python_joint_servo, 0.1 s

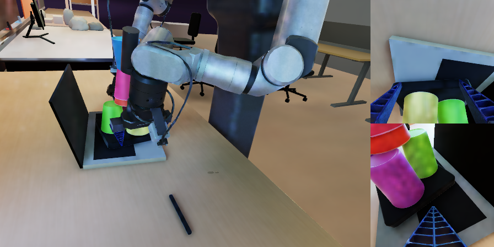R joints -54 -54 100 -71 -31 -33 -53, 381 -117 37, 34 81 -47, 88 -46 -15, 0. L joints -29 22 -20 -91 40 90 -38, 358 97 43, 3 -24 -97, 99 12 0, 103. Camera 504 664 406, -40 -79 -46, -91 41 10
right.servo_j([-0.937, -0.949, 1.741, -1.238, -0.533, -0.571, -0.921])
right.gripper.move(0.000)
left.servo_j([-0.498, 0.377, -0.352, -1.588, 0.699, 1.570, -0.655])
left.gripper.move(0.103)

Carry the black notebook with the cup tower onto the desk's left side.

right.servo_j([-0.935, -0.946, 1.738, -1.236, -0.534, -0.570, -0.923])
left.servo_j([-0.500, 0.374, -0.355, -1.583, 0.695, 1.566, -0.657])
